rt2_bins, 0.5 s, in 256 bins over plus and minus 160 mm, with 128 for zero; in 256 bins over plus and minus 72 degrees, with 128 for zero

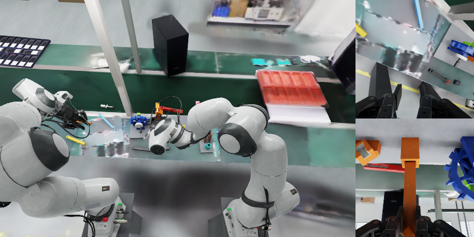R 518 125 158, 85 9 -51, -10 99 2, 21. L 369 500 261, 0 -41 -91, 50 -79 36, 32. Camera -132 6 1185, 53 0 -85, 4 -100 2

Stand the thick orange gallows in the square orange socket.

0 127 127 124 128 128 128 253 128 128 128 128 128 128 163
